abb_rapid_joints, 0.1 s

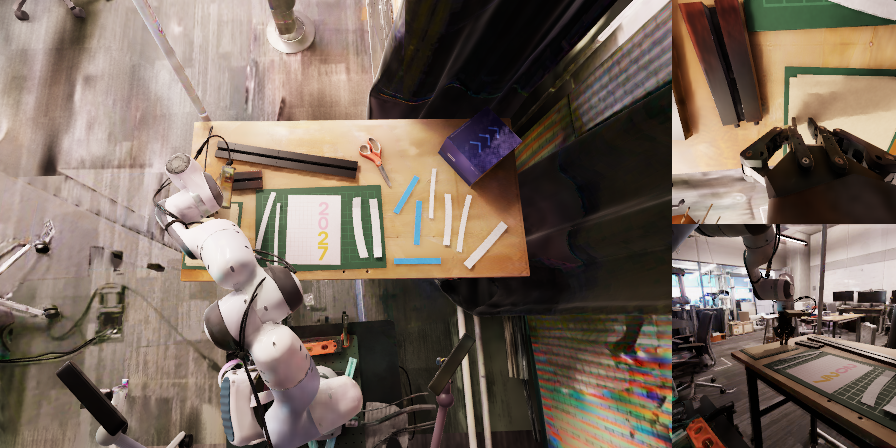R joints 22 43 9 -84 -5 124 -54, 609 354 21, -10 1 -99, -99 7 10, 20. Camera 225 -60 1308, 24 -1 -97, -3 -100 0
MoveAbsJ [22.3,43.1,8.9,-84.2,-5.1,124.3,-54.0], vmax, fine, tool0;
g_MoveTo 19.6;

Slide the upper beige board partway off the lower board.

MoveAbsJ [22.8,45.8,8.0,-80.4,-6.4,124.1,-53.3], vmax, fine, tool0;
g_MoveTo 20.3;
